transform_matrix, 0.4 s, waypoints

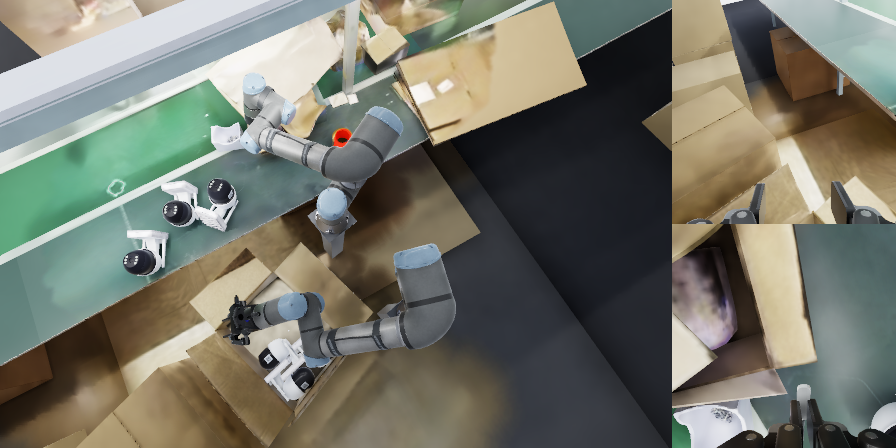R 66 -714 217, 22 -9 -97, 53 84 4, 8. L 558 -129 305, 77 -32 -56, -46 -88 -12, 49. Camera 242 56 1419, -16 -21 -96, -78 62 0
right matrix: -0.816 0.533 0.223 0.066 0.527 0.845 -0.091 -0.714 -0.237 0.043 -0.971 0.217; gripper: 0.008
left matrix: 0.449 -0.457 0.768 0.558 -0.349 -0.881 -0.320 -0.129 0.822 -0.124 -0.555 0.305; gripper: 0.049

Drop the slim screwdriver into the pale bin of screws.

right matrix: -0.852 0.519 0.073 0.119 0.518 0.855 -0.031 -0.866 -0.078 0.012 -0.997 0.165; gripper: 0.000
left matrix: 0.450 -0.456 0.768 0.558 -0.348 -0.881 -0.319 -0.129 0.822 -0.124 -0.555 0.305
